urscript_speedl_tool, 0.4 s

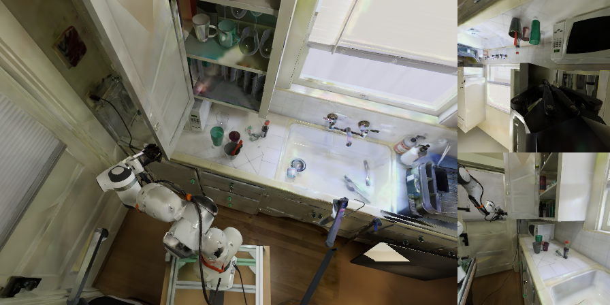R -314 1103 593, 66 26 70, -73 3 68, 0. Camera 1493, 1 89 45, 100 -1 0

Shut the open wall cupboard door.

speedl(in_tool([-0.039, -0.168, 0.148, 0.10, -0.03, 0.03]), a=5)
rq_move(255)
